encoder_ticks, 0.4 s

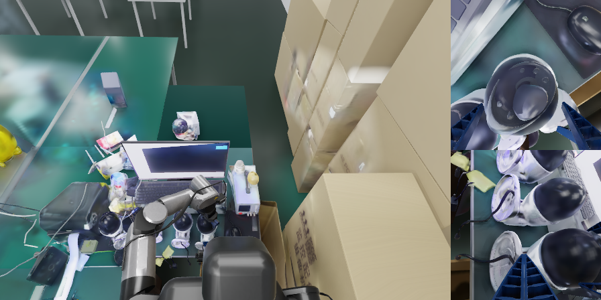R joints -8 -23 49 -111 0 41 -125, 331 68 106, 57 57 -59, 77 -13 62, 0. L joints -91 29 -91 -61 -83 -69 -96, 435 64 143, -1 0 -100, -71 -70 0, 96. Camera -54 15 1294, 63 -4 -77, -3 -100 3
1961,1790,2605,785,2052,2510,625,0,1017,2374,1016,1350,1108,1264,957,96

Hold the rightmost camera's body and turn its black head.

1962,1789,2606,789,2049,2511,625,0,1016,2375,1014,1345,1105,1266,950,76
